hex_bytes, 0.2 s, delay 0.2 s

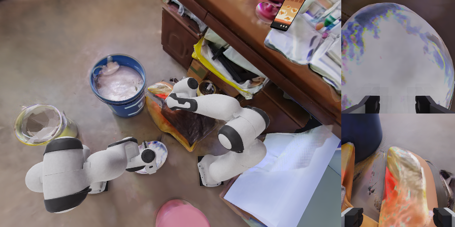R 145 1064 472, -28 94 20, 57 0 82, 78. L -6 1135 26, 0 100 -1, 29 -1 -96, 38. Camera 1200, 12 95 28, 99 -12 0

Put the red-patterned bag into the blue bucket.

8008008008008008000007BD8666777FD80D8037ED
